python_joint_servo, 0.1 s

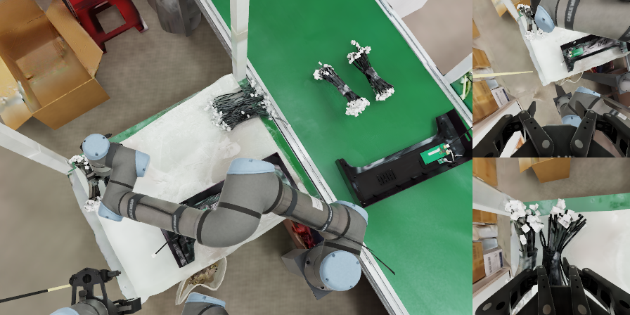R joints -46 -143 -59 -59 99 44, 668 247 40, 0 21 -98, 0 -98 -21, 37. L joints -50 -53 -102 -115 90 60, 241 296 419, 0 0 -100, -34 -94 0, 87. Camera 216 -30 1421, 20 -11 -97, -49 -87 0
right.servo_j([-0.801, -2.498, -1.037, -1.036, 1.722, 0.771])
right.gripper.move(0.037)
left.servo_j([-0.874, -0.928, -1.773, -2.009, 1.565, 1.043])
left.gripper.move(0.087)

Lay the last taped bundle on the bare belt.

right.servo_j([-0.812, -2.424, -1.066, -1.082, 1.723, 0.762])
right.gripper.move(0.001)
left.gripper.move(0.088)
